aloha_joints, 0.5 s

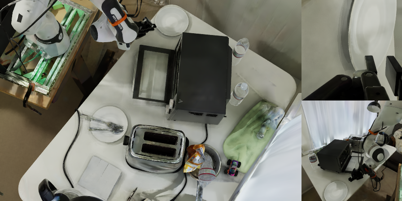R joints 11 14 10 -154 145 136 -85, 411 247 74, 52 65 -56, 33 45 83, 18. Camera 719 -508 1449, -12 28 -95, 92 38 0
[0.188, 0.242, 0.168, -2.679, 2.534, 2.379, -1.490, 0.20]

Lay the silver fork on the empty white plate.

[0.103, -0.149, 0.094, -2.805, 1.858, 2.578, -1.011, 0.21]
